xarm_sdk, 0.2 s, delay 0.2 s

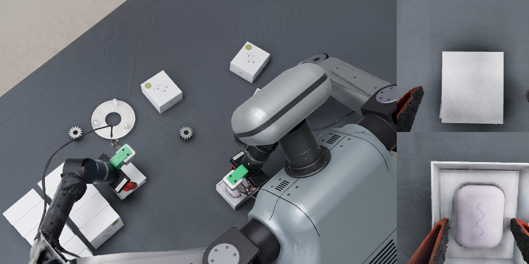R 193 -5 42, 1 34 -94, 100 -2 0, 52. L 431 233 65, 2 -42 -91, -100 -5 1, 91. Camera -81 399 1390, 32 -28 -90, -66 -75 0
right.set_servo_cartesian([193.4, -4.7, 42.3, 180.0, -19.8, 89.0])
right.set_gripper_position(487)
left.set_servo_cartesian([430.6, 232.9, 65.5, 179.6, -25.0, -87.0])
left.set_gripper_position(848)

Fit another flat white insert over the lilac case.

right.set_servo_cartesian([193.6, -5.0, 53.1, 180.2, -19.6, 88.9])
right.set_gripper_position(472)
left.set_servo_cartesian([430.6, 232.7, 65.5, 179.6, -25.0, -87.0])
left.set_gripper_position(850)
